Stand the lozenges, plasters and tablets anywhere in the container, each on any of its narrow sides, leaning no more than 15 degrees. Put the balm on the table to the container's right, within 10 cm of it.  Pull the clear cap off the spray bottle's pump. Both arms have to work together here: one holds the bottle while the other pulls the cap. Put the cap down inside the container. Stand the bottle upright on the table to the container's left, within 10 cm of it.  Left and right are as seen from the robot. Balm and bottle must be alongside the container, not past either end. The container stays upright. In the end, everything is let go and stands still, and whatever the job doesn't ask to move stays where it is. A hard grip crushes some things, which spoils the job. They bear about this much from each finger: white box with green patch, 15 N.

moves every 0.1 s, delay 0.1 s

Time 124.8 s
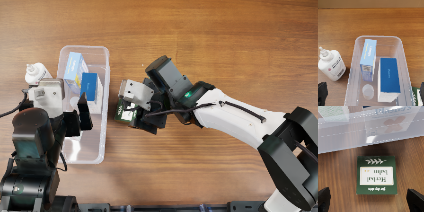C572 R487706312437577509518504598082 L450674311498549587600500502095

R497484506503500503500
R499494501
hold
hold
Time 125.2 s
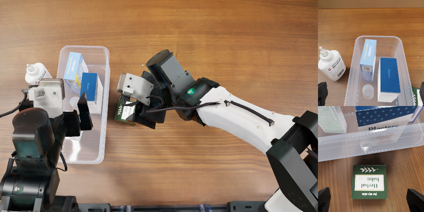C572 R486701314435575512518500598082 L450674311498549587600500502095

hold
hold
hold
hold
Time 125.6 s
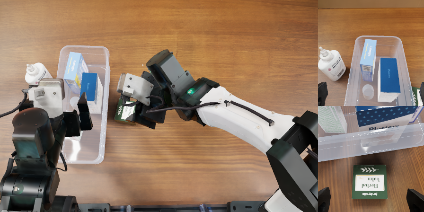C572 R486701314435575512518500598082 L450674311498549587600500502095

hold
hold
hold
hold
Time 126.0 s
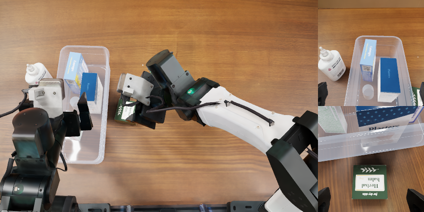C572 R486701314435575511518500598082 L450674311498549587600500502095

hold
hold
hold
hold
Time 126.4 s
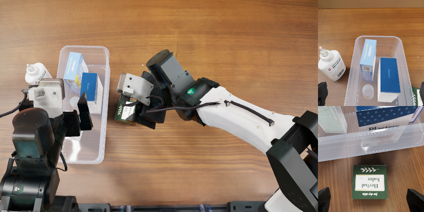C572 R486701314435575511518500598082 L450674311498549587600500502095

done
